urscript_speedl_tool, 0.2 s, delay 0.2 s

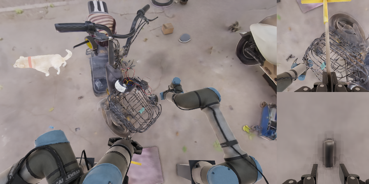R 347 1422 657, 0 100 0, 11 0 -99, 37. L -41 617 74, 10 91 40, -97 0 25, 9. Camera 1467, 0 90 43, 100 0 0

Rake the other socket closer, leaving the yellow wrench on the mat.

speedl(in_tool([0.000, 0.000, 0.000, 0.00, 0.00, 0.00]), a=5) # right
rq_move(147) # right
speedl(in_tool([-0.005, -0.101, 0.106, 0.02, 0.09, 0.40]), a=5) # left
rq_move(255) # left
